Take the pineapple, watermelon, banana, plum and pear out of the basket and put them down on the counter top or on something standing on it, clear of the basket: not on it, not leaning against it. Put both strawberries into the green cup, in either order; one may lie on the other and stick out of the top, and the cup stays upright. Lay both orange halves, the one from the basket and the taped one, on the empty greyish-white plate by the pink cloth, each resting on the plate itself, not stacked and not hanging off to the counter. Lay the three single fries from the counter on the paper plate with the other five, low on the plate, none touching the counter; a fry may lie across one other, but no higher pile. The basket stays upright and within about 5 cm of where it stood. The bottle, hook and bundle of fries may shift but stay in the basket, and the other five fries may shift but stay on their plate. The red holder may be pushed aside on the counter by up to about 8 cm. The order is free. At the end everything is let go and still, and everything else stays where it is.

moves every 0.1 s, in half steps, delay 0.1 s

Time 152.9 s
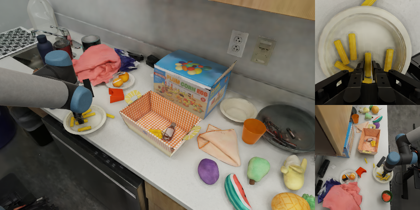C542 R418657402500600500538500408026

R501450498
R501458498
R501470498
R502480499
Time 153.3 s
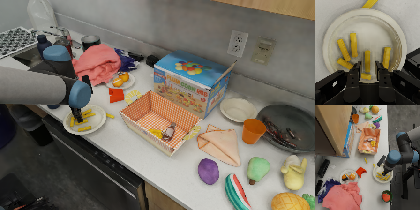C542 R418652402500600500538500408027

R502488499
R502494499
hold
hold
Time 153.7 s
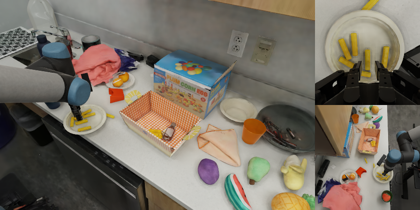C542 R418650402500600500538500408027

hold
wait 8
R517498510499508496500
R566488538500524484500
R634476573500548469500
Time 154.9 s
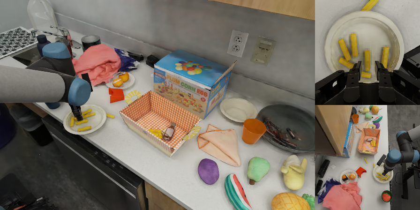C542 R419650402501600500537499407027

R703460604502572454500
R678464590503564458500
R703458597506572453500
R699456590509572452500
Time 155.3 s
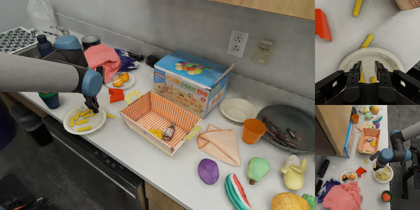C542 R440647413517598497511495401027

R675460578509562458500
R630468557508546469500
R582478535505530480500
R545486521503516489500
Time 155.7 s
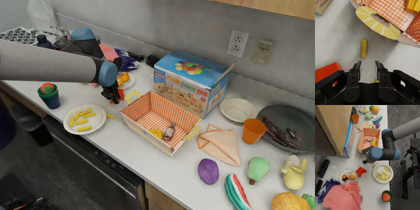C542 R459643421532595494487498401027

R524492510503508495500
R512494505
R507496504
R503496503
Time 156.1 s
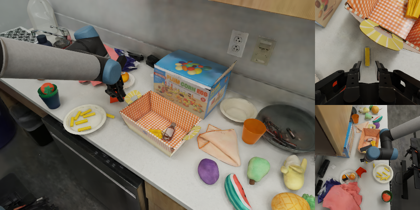C542 R461642422534594494484499401027

R501496502
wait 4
R502510499
R506520498
R510530497
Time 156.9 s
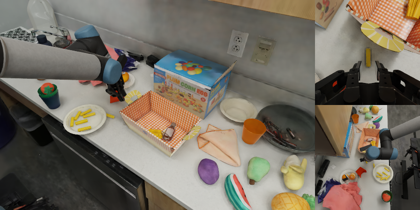C542 R462642422534594494484500401027

R513540496
R513546496
R515548496
R515550496
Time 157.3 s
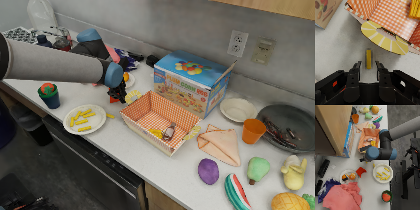C542 R464646422534594495484500401027

R515550494
R515550494
R513550494
R513548494
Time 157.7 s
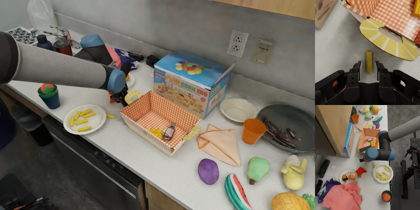C542 R466651422534594495484500401027

R511546495
R509538495
R507532494
R505526495
